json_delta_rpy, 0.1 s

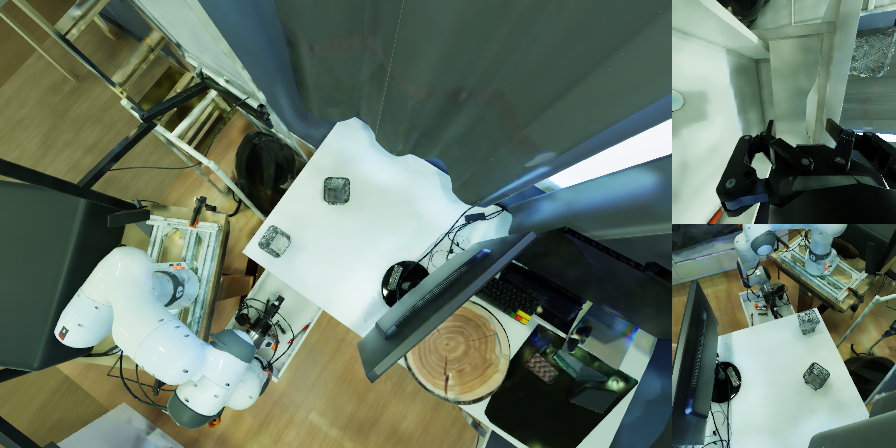R 337 -4 -89, 44 88 -17, 9 15 99, 88. Camera 543 128 1143, -2 16 -99, 99 13 0

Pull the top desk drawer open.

{"arm": {"position": {"x": -0.4, "y": -0.2, "z": -0.4}}}
